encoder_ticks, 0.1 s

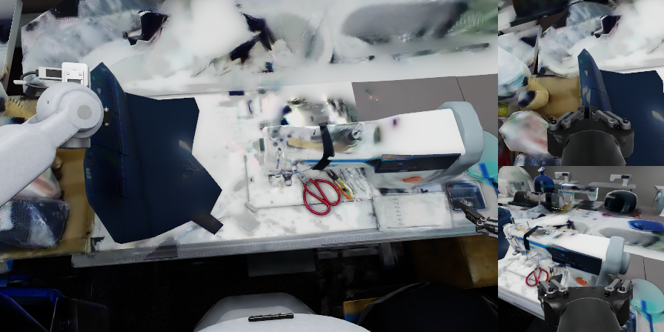R joints -130 50 110 121 52 -35 -54, 304 -456 252, 78 29 -56, 36 -93 1, 90. L joints 118 33 -79 -101 -140 39 -57, 579 357 201, 47 23 -85, 2 -97 -25, 9. Camera 118 27 972, 37 -3 -93, -9 -100 0
564,2614,3297,3430,2638,1648,1436,90,3386,2424,1149,895,453,2490,1405,9

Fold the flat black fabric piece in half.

564,2614,3297,3430,2638,1648,1436,90,3391,2509,1141,902,370,2454,1334,0
